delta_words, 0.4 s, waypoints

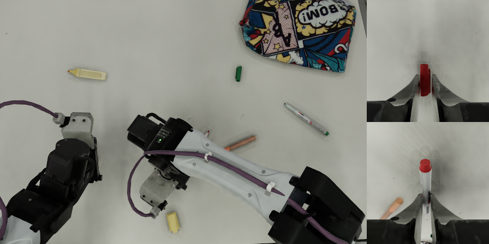R 15 733 118, 7 100 -4, -82 8 56, 9. L -225 722 114, -2 76 65, 100 3 -1, 13. Camera 758, -1 96 27, 100 1 0

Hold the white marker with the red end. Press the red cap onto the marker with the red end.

R right 57 up 48 away 18 tipaway 3 cw 41 tipleft 2 close 9 L right 4 up 17 away 13 tipaway 4 tipright 2 close 13
